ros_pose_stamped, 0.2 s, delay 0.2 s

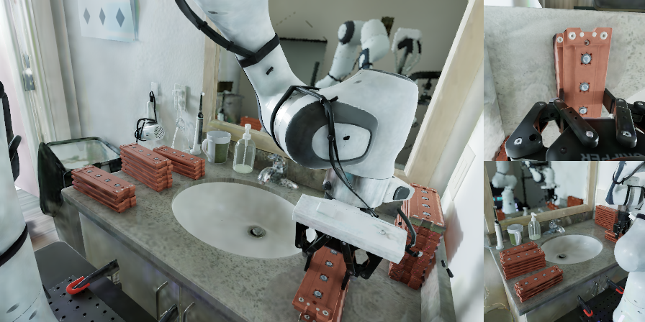R 350 -354 54, 0 0 -100, 0 100 0, 61. Camera -44 -374 401, 81 45 -38, 52 -85 11
pose: {position: {x: 0.3504, y: -0.3536, z: 0.0542}, orientation: {x: -0.001, y: 1.000, z: 0.001, w: 0.002}}
gripper: {position: 0.0610}

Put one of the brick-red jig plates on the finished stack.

pose: {position: {x: 0.3542, y: -0.3649, z: 0.0499}, orientation: {x: -0.013, y: 1.000, z: -0.001, w: 0.004}}
gripper: {position: 0.0207}
